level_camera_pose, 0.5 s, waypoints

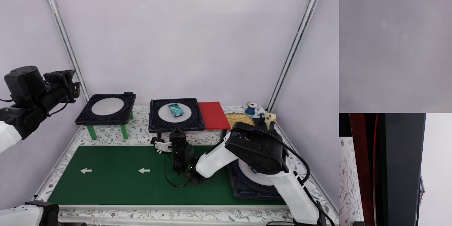R 18 529 564, -4 -1 100, -1 -100 -1, 21. L -345 264 566, 9 2 100, 0 -100 2, 41. Camera 667, -1 60 80, 100 2 0
R505632391496499600499400499021 L414566392509502600500400502041

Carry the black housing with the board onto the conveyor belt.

R505622391496491600507401491000
